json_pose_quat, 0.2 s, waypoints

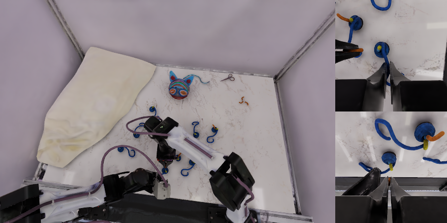R 193 -20 74, -13 0 -99, -2 -100 0, 4. L 145 8 39, 26 -73 -63, -92 0 -38, 5. Camera 54 -30 864, 44 2 -90, 6 -100 1
{"right": {"position": [0.193, -0.020, 0.074], "rotation": [0.001, 0.998, -0.008, -0.065], "gripper": 0.004}, "left": {"position": [0.145, 0.008, 0.039], "rotation": [0.149, 0.584, -0.690, 0.401], "gripper": 0.005}}

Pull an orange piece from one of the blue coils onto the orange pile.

{"right": {"position": [0.221, -0.043, 0.089], "rotation": [0.002, 0.997, -0.008, -0.071], "gripper": 0.000}, "left": {"rotation": [0.148, 0.584, -0.690, 0.401], "gripper": 0.000}}
